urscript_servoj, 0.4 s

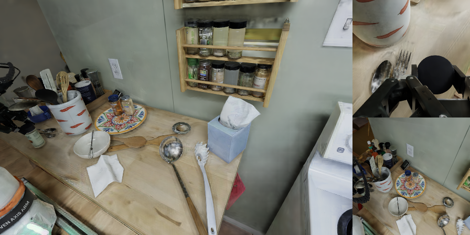R joints -28 -28 101 -140 -2 124 -53, 209 337 100, 32 -48 -82, -83 -55 0, 49. Camera 32 -528 525, 68 43 -59, 48 -87 -8
servoj([-0.4897, -0.4816, 1.7712, -2.4390, -0.0337, 2.1638, -0.9301])
rq_move(113)

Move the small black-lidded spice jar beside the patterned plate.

servoj([-0.3107, -0.4658, 1.5906, -2.3336, -0.0445, 1.9699, -0.9430])
rq_move(229)
